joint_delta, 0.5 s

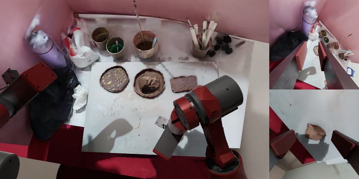R joints 130 -87 -112 -96 22 131 -32, 362 -204 67, 0 1 -100, 88 -47 -1, 76. L joints -87 -136 151 -117 68 110 -51, 448 122 268, 66 5 -75, 50 -78 39, 23. Camera 283 -163 731, 30 12 -95, 7 -99 -10

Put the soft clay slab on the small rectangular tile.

R489515498510503472490501 L500500500500500500500499
